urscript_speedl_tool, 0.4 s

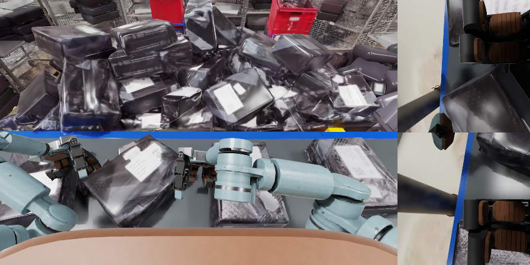R -31 542 246, -24 47 -85, -21 -88 -43, 144, tips -79 -43 124, -126 -205 90, -99 -215 89, -14 -82 62, 5 -92 53. L -397 579 319, 46 46 -76, -33 88 34, 147, tips -81 47 121, -118 211 86, -92 223 82, -12 83 62, 8 92 53. Base. Head 0 49. Camera 723, 0 75 66, 100 0 0

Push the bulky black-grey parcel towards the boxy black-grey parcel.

speedl(in_tool([-0.003, -0.058, 0.024, 0.00, 0.12, -0.01]), a=5) # right
rq_move(1) # right
set_thumb([0.000, 0.000, 0.000]) # right
set_index([0.000, 0.000, 0.000]) # right
set_middle([0.000, 0.000, 0.000]) # right
set_ring([0.000, 0.000, 0.000]) # right
set_little([0.000, 0.000, 0.000]) # right
speedl(in_tool([-0.003, 0.000, 0.005, -0.01, -0.05, -0.02]), a=5) # left
rq_move(2) # left
set_thumb([0.000, 0.000, 0.000]) # left
set_index([0.000, 0.000, 0.000]) # left
set_middle([0.000, 0.000, 0.000]) # left
set_ring([0.000, 0.000, 0.000]) # left
set_little([0.000, 0.000, 0.000]) # left
set_base([0.000, 0.000, 0.000])
set_head([0.00, 0.00])
